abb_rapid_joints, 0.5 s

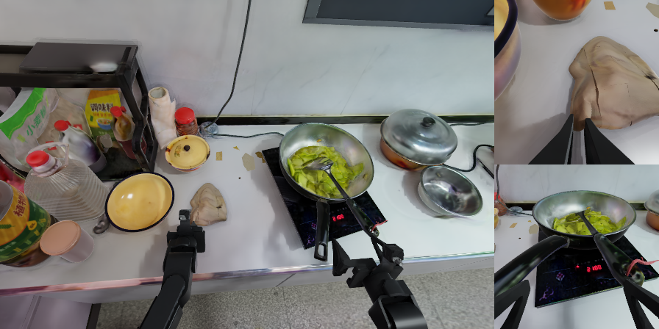R joints 1 6 -1 -113 -6 -1 42, 448 -227 189, 94 1 -34, 1 -100 0, 99. L joints 25 -15 -34 66 29 20 -26, 574 187 22, 81 -4 -59, -5 -100 0, 11. Camera 312 88 736, 56 -11 -82, -8 -99 8
T_ROB_R: MoveAbsJ [1.2,6.2,-1.1,-113.2,-6.3,-1.2,42.1], vmax, fine, tool0;
T_ROB_R: g_MoveTo 98.7;
T_ROB_L: MoveAbsJ [24.6,-15.3,-34.0,66.4,29.1,19.7,-26.5], vmax, fine, tool0;
T_ROB_L: g_MoveTo 10.6;

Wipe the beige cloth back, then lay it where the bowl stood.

T_ROB_L: MoveAbsJ [24.1,-16.4,-33.2,67.0,30.0,19.4,-27.2], vmax, fine, tool0;
T_ROB_L: g_MoveTo 0.0;
